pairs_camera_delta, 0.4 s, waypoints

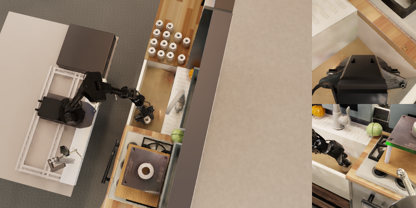R -41 71 1288, 33 69 65, -82 55 -16, 34. Camera 1241, 0 -21 -98

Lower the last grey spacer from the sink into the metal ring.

position x=-1 y=-6 z=-104 rotation rx=-0.2 ry=+1.4 rz=-1.8 grip=-34
